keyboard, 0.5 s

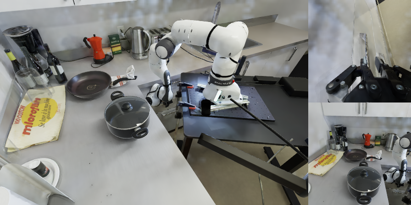R 135 960 1071, 52 55 65, 33 58 -75, 26. Camera 1136, 0 68 73, 100 0 0

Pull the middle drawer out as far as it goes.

-
